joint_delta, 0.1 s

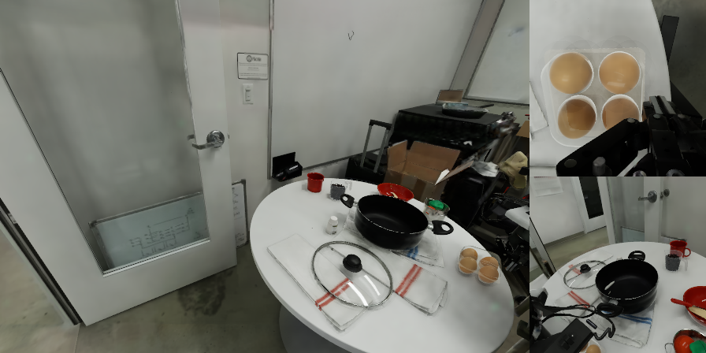R joints -20 50 -19 -150 -39 204 -95, 267 -178 72, 2 -1 -100, -99 -15 -1, 0. Camera 346 692 602, 71 -52 -47, -58 -81 2

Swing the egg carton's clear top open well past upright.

R469433526487466435514499
